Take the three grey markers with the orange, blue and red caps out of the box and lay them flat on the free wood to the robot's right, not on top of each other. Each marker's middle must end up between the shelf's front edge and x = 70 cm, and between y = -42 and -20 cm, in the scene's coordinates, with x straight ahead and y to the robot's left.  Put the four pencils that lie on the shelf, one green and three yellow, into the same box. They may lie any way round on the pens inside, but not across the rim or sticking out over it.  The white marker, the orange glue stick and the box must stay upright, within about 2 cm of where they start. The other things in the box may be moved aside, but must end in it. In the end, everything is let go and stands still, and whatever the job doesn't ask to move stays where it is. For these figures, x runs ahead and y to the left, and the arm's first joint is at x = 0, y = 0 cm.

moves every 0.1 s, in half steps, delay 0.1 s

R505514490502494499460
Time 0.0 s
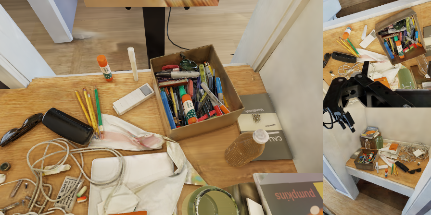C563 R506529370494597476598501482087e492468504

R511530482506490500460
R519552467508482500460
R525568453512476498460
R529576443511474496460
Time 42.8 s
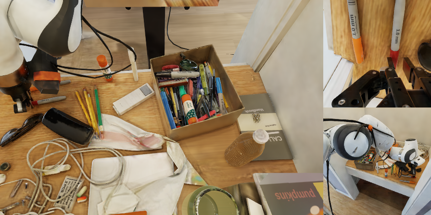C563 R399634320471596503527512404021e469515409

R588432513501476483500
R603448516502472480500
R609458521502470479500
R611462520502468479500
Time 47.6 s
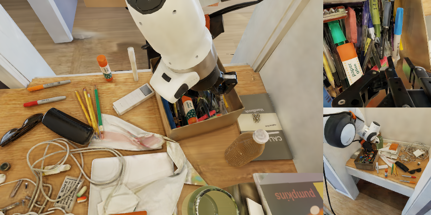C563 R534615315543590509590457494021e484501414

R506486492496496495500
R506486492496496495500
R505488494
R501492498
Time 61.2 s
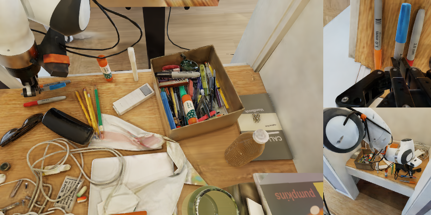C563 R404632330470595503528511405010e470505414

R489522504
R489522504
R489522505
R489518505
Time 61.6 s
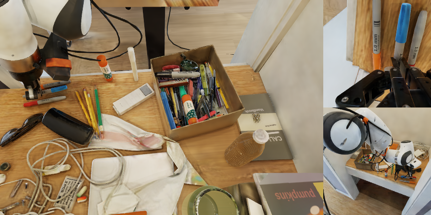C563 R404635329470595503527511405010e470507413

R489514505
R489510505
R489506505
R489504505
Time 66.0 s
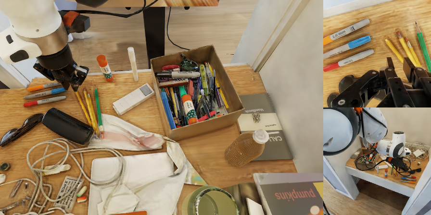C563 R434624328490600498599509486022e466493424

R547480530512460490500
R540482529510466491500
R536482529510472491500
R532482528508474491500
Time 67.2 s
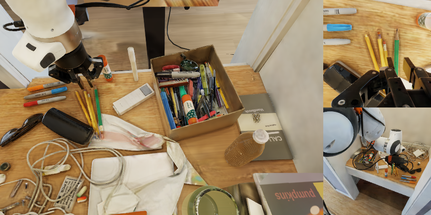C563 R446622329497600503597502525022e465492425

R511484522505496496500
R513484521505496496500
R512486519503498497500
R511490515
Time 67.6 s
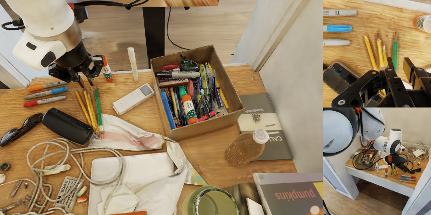C563 R446621330497600504596502527022e465492426

R507494510
R504498505
hold
hold
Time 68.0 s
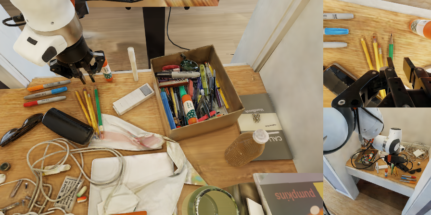C563 R447620332498600505596500527022e466490427

R499504498
R499504496
R499502496
R501526496
R501550496
R501568496
R499580490
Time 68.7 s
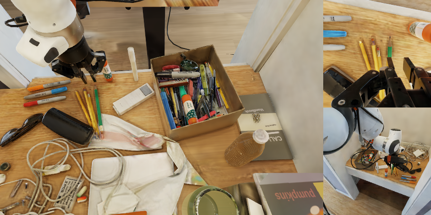C563 R448622333499600506596499527022e465491427

R496564487
R493556485
R492548481
R490536480
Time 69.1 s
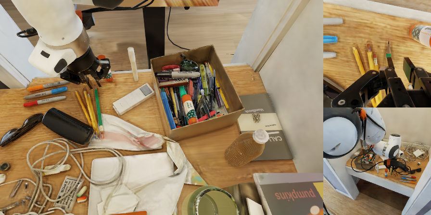C563 R449630334501600507596497527022e464494424

R490532480497498505500
R489530478497498505500
R489528476495498506500
R489530476495498506500
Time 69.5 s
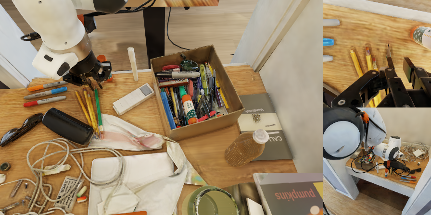C563 R449633335501600507596497526022e463496423

R489532476495498506500
R487532479496498507500
R487532477496498507500
R487532477496498507500
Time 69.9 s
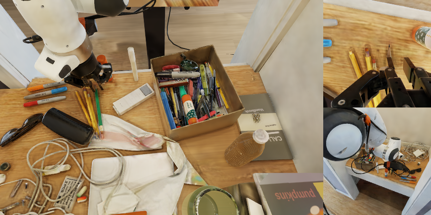C563 R449636335502600506596497526022e463497422

R489532476496498507500
R489532476496498507500
R487528477496498507500
R489528476498498507500
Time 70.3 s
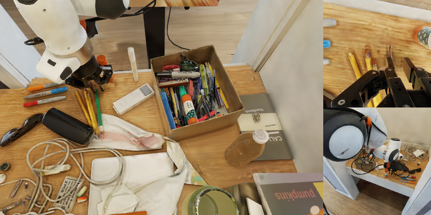C563 R449637335502600506596497526022e463498421

R489528478498498507500
R489528478498498507500
R490528480498498507500
R490526480498498507500
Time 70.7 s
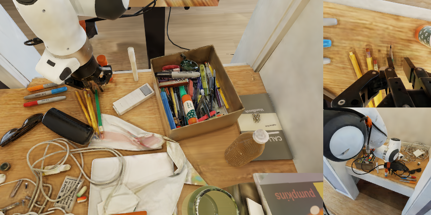C563 R449637334501600506596497526022e463498421

R493526483497500505500
R495522485
R496514487
R495510491
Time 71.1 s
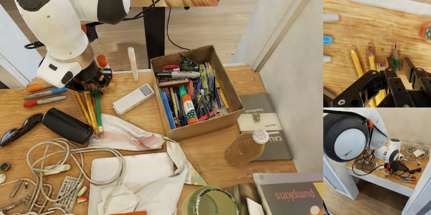C563 R448639333500600506596499527022e463500420

R500500500500500500500
hold
R501498502
hold
R501496502
R501492502
R501492502500500500478
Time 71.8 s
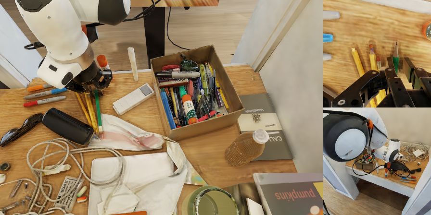C563 R448639332499600505596499527022e463500420

R501494502500500500478
R501494504500500500481
R501494504500500500490
R499494504500500500492
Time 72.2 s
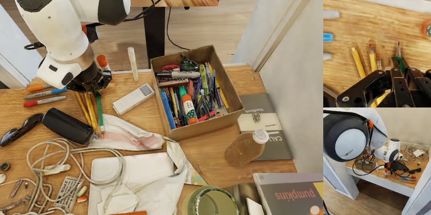C563 R448639332499600505596499527008e463500419

R499494504500500500492
R498482501500500500492
R497468497
R494450494
R494434494
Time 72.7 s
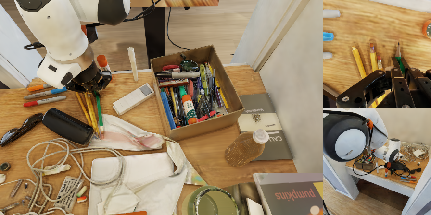C563 R448639332499600505596499527008e463500419

R496414499
R499398504
R503386510
R506380513505500494492
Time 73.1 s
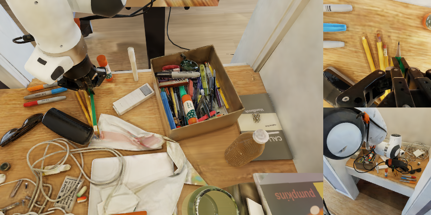C563 R446630329497600503596502527008e464496422

R509380514505500494492
R509382516504500493492
R509384516504498493492
R511384515504498493492
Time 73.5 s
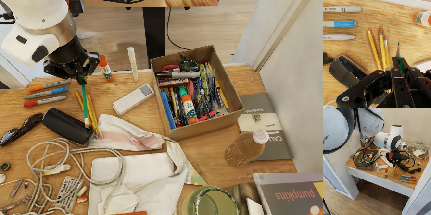C563 R445614328496600504596503526008e467490427

R511394515504498493492
R511404515504498493492
R514434517504498493492
R514458517503498491492
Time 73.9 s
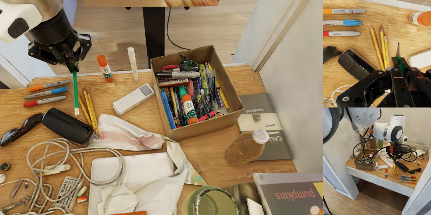C563 R445601328496600504596503526008e469485432

R514478517503498491492
R513484515503498491492
R513486515503498491492
R515486514503498491492
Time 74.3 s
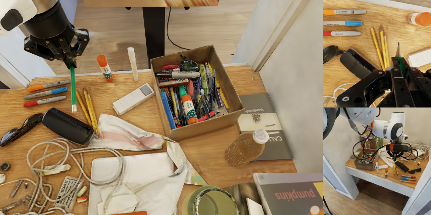C563 R445598328496600504596502526008e469484433

R510484512502498493492
R507486508
R504490505
R503496503
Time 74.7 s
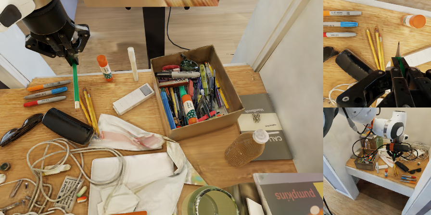C563 R446597329500600506596499527008e469483434

hold
R501504502
R499504502
R499504502
R499504502
hold
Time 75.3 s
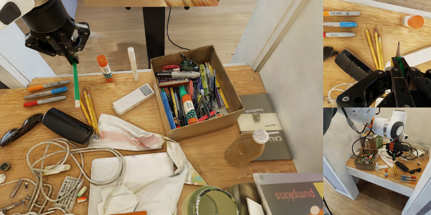C563 R447596330500600506596498527008e469483434

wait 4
R516500499499496502492
R534502500501490502492
R559502501501484504492
R578502501502478506492
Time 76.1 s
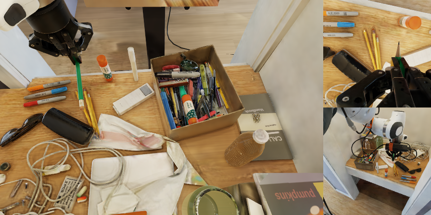C563 R448597330500600506596498528008e469483434

R587502503504474507492
R585502505503472510492
R580502507503472510492
R576502508505472509492
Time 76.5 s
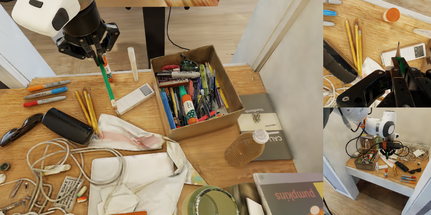C563 R464598330499600508592497540008e473482434

R576500508505472511492
R576500508505472511492
R576500508505472511492
R576502510505472511492
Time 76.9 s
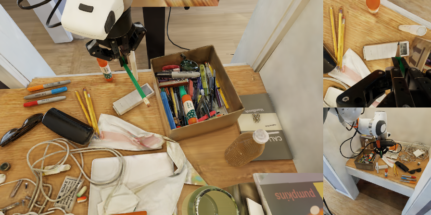C563 R475599331497600509586498550008e477482433

R574504509505474511492
R574506509505474511492
R573510507505474511492
R573516505505474509492
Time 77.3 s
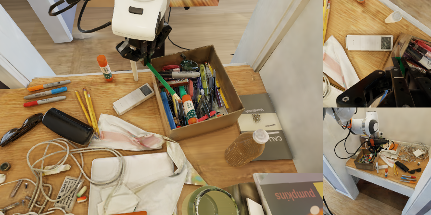C563 R491599332493599511578499562008e481482432

R571526501505476509492
R570536497505478509492
R563552495505480509492
R554560492504484507492
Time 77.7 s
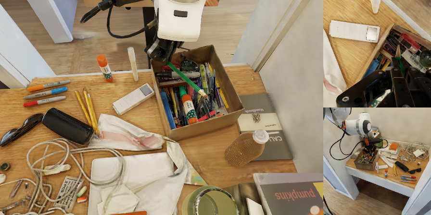C563 R503602335490599512570499571008e485482431

R536550487502490506492
R521550479500494506492
R513548473
R510548470
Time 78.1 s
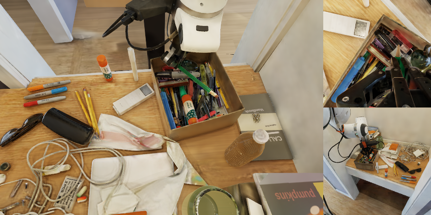C563 R509609337487598514565497576008e487485428

R510544470
R506540471
R504534472495500504492
R501532470495500504492
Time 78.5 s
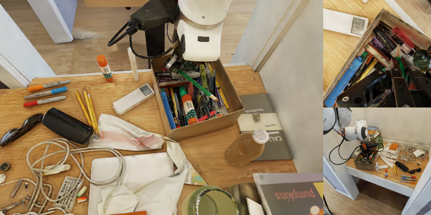C563 R510614337487598515565497576008e487487425

R499528471495500506492
R499528471495500506492
R499528471495502506492
R500524473495502504492
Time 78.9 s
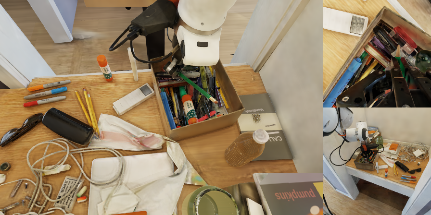C563 R510617337487598515564497577008e486489424

R500520473495502504492
R500516473495502506492
R500512473494502506492
R500512473494502506492
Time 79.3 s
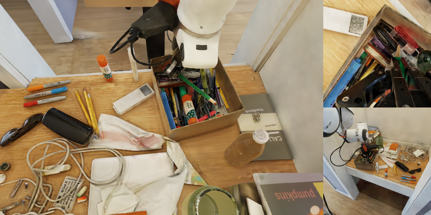C563 R510618337488598515564496576008e486489423

R500512473495500506492
R500510479
R502508485
R500506492
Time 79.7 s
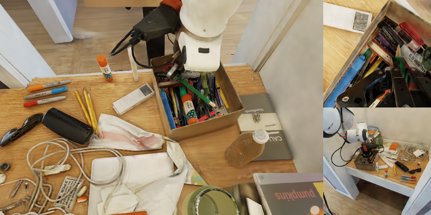C563 R510619334486598513564499576008e487491422

R499502496
hold
R499496502
R499496504
